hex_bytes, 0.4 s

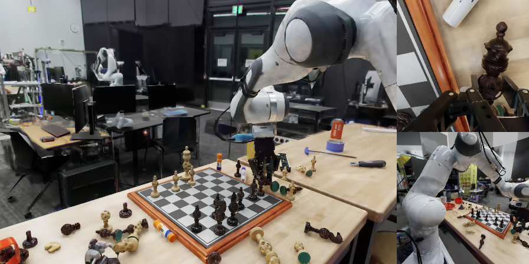R 257 384 830, 7 98 -17, 88 2 47, 30. Camera 412, 1 24 97, 100 -3 0

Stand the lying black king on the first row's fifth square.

77B7DA5D79C9A93625FFF
